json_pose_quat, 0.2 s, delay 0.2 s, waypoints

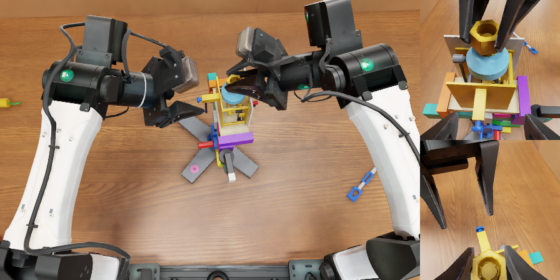R 331 -14 356, 14 85 -50, 99 -16 1, 26. L 314 57 328, 14 -83 -55, -99 -16 0, 54. Camera 21 36 913, 34 -1 -94, -2 -100 0
{"right": {"position": [0.331, -0.014, 0.356], "rotation": [0.319, -0.659, -0.563, -0.382], "gripper": 0.026}, "left": {"position": [0.314, 0.057, 0.328], "rotation": [0.308, 0.671, -0.569, 0.363], "gripper": 0.054}}

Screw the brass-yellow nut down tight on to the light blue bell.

{"right": {"position": [0.331, -0.014, 0.354], "rotation": [0.281, -0.714, -0.495, -0.408], "gripper": 0.000}, "left": {"position": [0.314, 0.056, 0.328], "rotation": [0.313, 0.669, -0.567, 0.364], "gripper": 0.053}}
